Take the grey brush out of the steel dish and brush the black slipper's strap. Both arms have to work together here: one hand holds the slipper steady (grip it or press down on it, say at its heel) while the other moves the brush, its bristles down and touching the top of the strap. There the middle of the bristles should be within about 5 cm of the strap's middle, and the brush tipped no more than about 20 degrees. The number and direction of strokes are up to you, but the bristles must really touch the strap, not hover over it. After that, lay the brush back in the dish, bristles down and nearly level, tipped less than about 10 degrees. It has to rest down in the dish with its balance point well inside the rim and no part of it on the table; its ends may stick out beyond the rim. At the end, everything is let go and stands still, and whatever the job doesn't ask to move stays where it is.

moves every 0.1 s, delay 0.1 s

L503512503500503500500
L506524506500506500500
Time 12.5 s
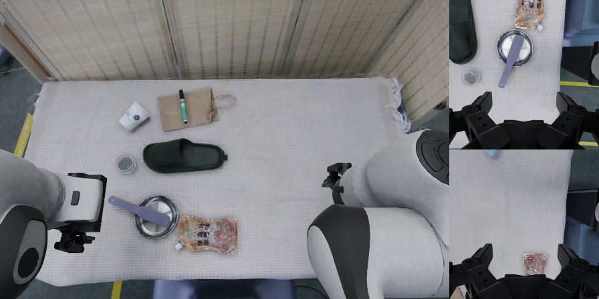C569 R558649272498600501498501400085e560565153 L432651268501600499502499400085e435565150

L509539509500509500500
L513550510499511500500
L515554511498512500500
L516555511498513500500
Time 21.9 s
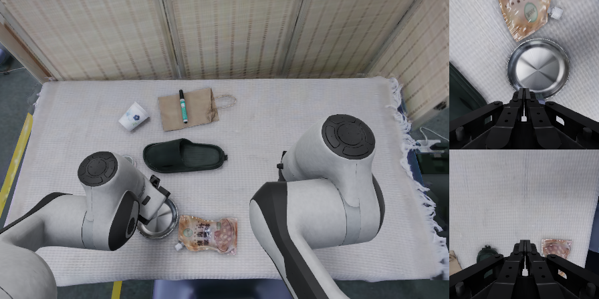C569 R537665289493600505499505400002e558558176 L448700285502600501443502418001e436558200

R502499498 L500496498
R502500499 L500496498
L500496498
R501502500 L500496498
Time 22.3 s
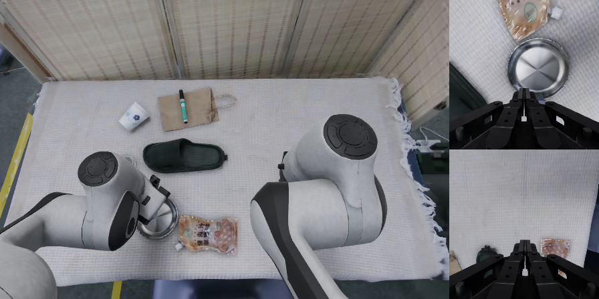C569 R537664288494600505499505400002e558558175 L448700285502600501443502418001e436558200

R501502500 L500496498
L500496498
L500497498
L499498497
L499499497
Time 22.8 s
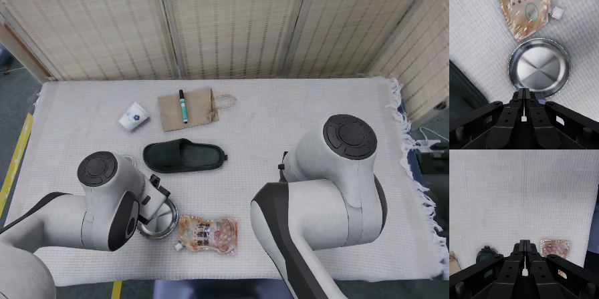C569 R537664288494600504500504400002e558558175 L448699286502600502443503418001e436558199

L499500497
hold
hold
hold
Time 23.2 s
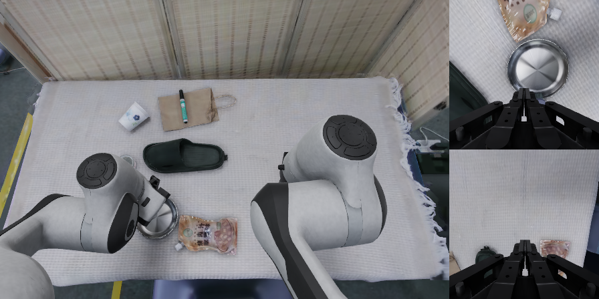C569 R537664288494600504500504400002e558558175 L448699285502600502443503418001e436558198

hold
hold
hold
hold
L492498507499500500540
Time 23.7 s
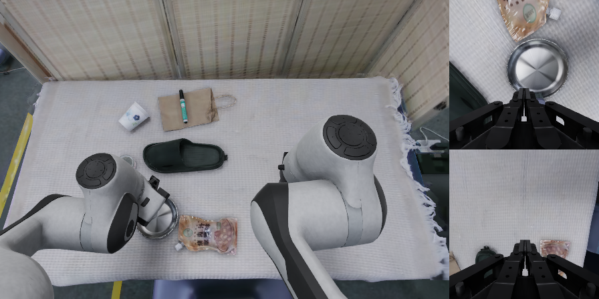C569 R537664288494600504500504400002e558558175 L448699285502600502443503418001e436558198

L483495513499500500540
L472491521499500501540
L464488528499500501540
L467490527499499501540
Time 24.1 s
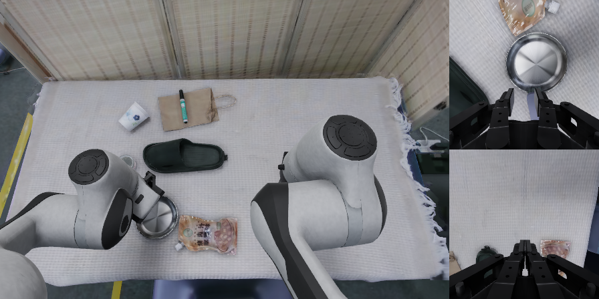C569 R537664288494600505500505400002e558558175 L444697287502600502442503418035e435558198

L467492526499499501540
L471495524498500502531
L474498522498500502519
L477501521498500502506
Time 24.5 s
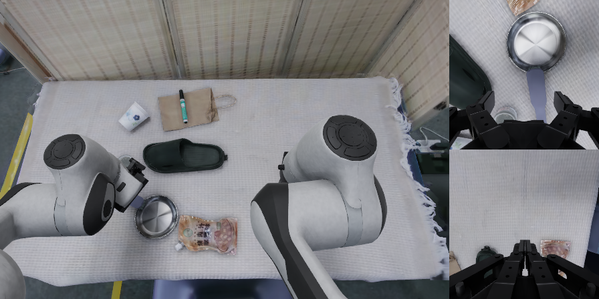C569 R537664288494600505500505400002e558558175 L435692293502600502443503418082e434558198

L482504518
L484506516
L485506515497500501500
L486506514497500501500
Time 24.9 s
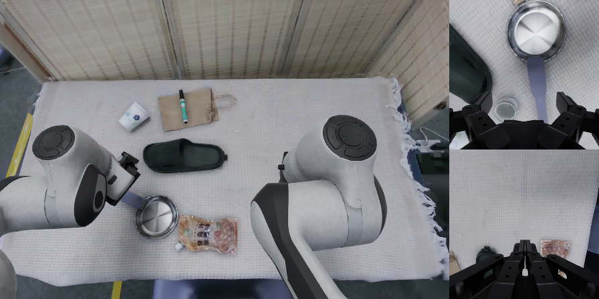C569 R537664288494600505500505400002e558558175 L431690296501600502443503418085e433558200

L486506514
L486506514
L486506514
L487506513
